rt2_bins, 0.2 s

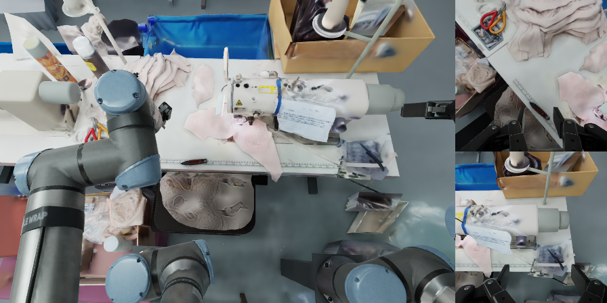R 377 -360 427, 49 0 -87, 1 -100 0, 88. L 382 275 274, 24 11 -96, 77 -63 12, 44. Camera 75 52 911, 37 2 -93, 4 -100 -1

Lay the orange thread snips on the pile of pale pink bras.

0 128 128 128 128 128 128 0 129 112 97 118 139 171 125
